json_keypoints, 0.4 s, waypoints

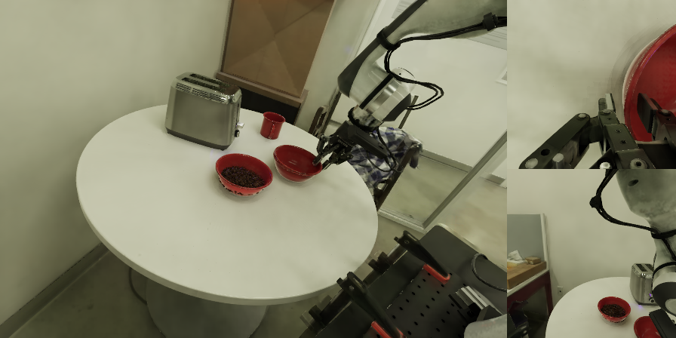R 530 -259 54, 20 28 -94, 54 77 34, 28. Camera 174 413 455, 57 -60 -56, -59 -78 23
{"arm": {"points": [506.4, -293.1, 167.0, 517.1, -277.9, 46.0, 543.4, -240.9, 62.6]}}

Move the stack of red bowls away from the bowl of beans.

{"arm": {"points": [505.5, -292.4, 167.8, 523.4, -266.3, 51.6, 534.5, -250.7, 58.6]}}
